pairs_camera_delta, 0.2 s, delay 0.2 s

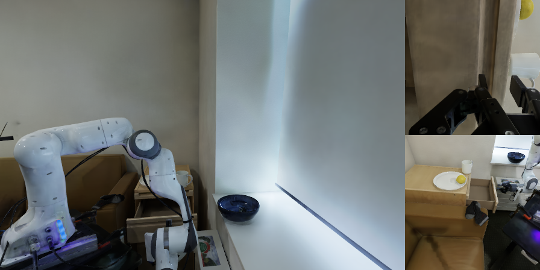R -177 478 1078, -12 -12 99, 1 -99 -12, 36. Camera 737, 0 -99 -14

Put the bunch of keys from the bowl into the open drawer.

position x=+28 y=-56 z=-33 rotation rx=-15.6 ry=-6.0 rz=-14.6 grip=+1
